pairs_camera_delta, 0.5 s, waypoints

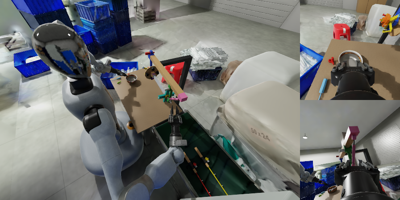R 164 48 796, 2 -95 33, 96 11 25, 28. L -261 -272 1288, 72 16 68, 49 58 -65, 34. Camera 1304, 0 -65 -76

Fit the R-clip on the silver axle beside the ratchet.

R: position x=+0 y=+0 z=+0 rotation rx=+0.0 ry=+0.0 rz=+0.1 grip=-1 | L: position x=-115 y=+57 z=+13 rotation rx=-5.6 ry=-24.2 rz=-0.7 grip=-1
